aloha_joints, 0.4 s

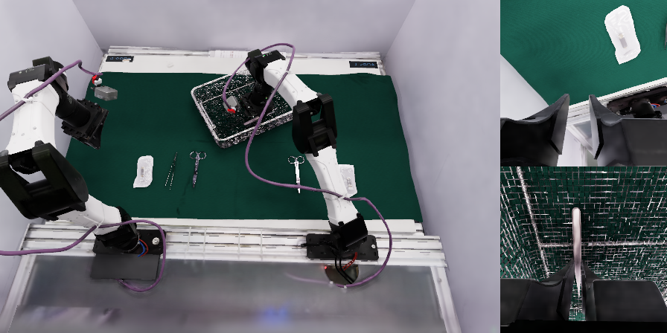R joints 27 148 137 -76 -14 -92, 450 -69 23, -7 23 -97, 88 48 5, 8. L joints 22 86 79 -75 8 45, 240 406 163, 17 -8 -98, -40 -92 1, 28. Camera -185 -47 869, 45 1 -89, 3 -100 0
[0.391, 1.496, 1.372, -1.314, 0.139, 0.787, 0.32, 0.472, 2.580, 2.386, -1.334, -0.250, -1.600, 0.09]

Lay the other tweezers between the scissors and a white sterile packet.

[0.391, 1.496, 1.372, -1.314, 0.139, 0.787, 0.32, 0.474, 2.444, 2.363, -1.351, -0.245, -1.599, 0.00]
